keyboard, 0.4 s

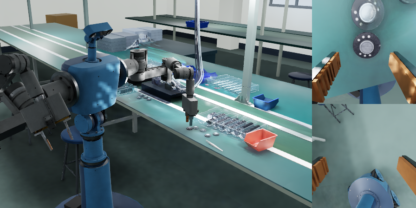R -321 512 1037, 43 87 -24, -87 33 -37, 68. L 190 770 1813, 0 100 0, 28 0 -96, 48. Base. Camera 815, 0 34 94, 100 0 0

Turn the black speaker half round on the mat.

L> d3 f15 s2 q4 x1
